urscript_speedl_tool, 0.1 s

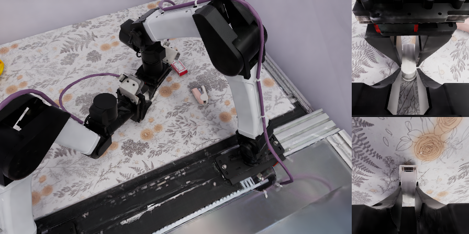R -88 655 443, 0 100 1, 85 1 -53, 22. L -101 669 424, 54 26 80, 83 0 -56, 27. Camera 690, 0 88 47, 100 0 0

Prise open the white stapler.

speedl(in_tool([0.027, 0.000, -0.020, -0.01, -0.35, 0.01]), a=5) # right
rq_move(198) # right
speedl(in_tool([0.000, 0.000, 0.000, 0.00, 0.00, 0.00]), a=5) # left
rq_move(222) # left
